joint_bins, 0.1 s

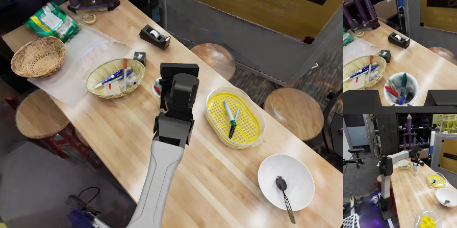R joints 15 101 102 -32 -21 -3, 459 185 192, 68 56 -47, 57 -81 -15, 20. Camera 157 0 786, 37 22 -90, 51 -86 0

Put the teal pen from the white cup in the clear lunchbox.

133 133 137 122 138 133 66
